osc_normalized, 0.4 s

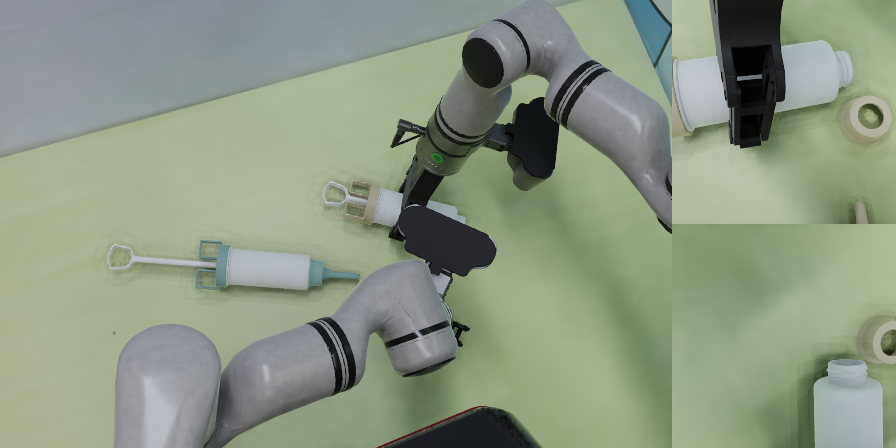R 371 -151 28, -7 26 -96, -79 58 21, 55. L 237 -129 14, 10 -22 -97, -75 -66 7, 17. Camera 125 43 1007, 26 -11 -96, -39 -92 0

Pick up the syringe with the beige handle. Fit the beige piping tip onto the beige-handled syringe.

[0.000, 0.000, 0.000, 0.000, 0.000, 0.000, -0.78, 0.025, -0.007, 0.003, -0.015, 0.002, 0.026, 0.43]
